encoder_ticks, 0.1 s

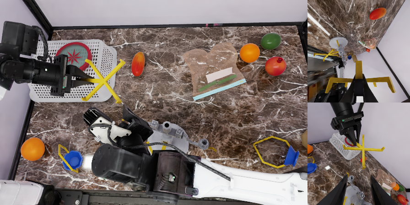R joints 87 121 123 -36 51 0, 197 128 311, 83 42 -37, 56 -71 43, 50. L joints -12 86 94 -70 40 -99, 307 227 294, 21 -70 -68, 93 -7 36, 11. Camera -6 -5 850, 41 8 -91, 4 -100 -7
3035,3426,3442,1633,2623,2050,50,1917,3028,3112,1256,2500,927,11

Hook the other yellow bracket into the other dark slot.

3032,3428,3446,1636,2644,2041,51,1919,3028,3112,1256,2507,932,0
